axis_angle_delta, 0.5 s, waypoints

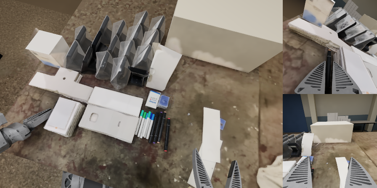R 329 -458 224, 87 -32 -37, -36 -93 -4, 119. L 571 187 26, 64 -55 -54, -28 -82 50, 19. Camera 386 -205 710, 34 -7 -94, -8 -100 5

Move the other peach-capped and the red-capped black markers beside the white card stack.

right position: 0.0 0.0 0.0
left position: 0.1 -0.3 5.0; rotation: 0.10 -0.97 -0.23 0.4; gripper: 1.9
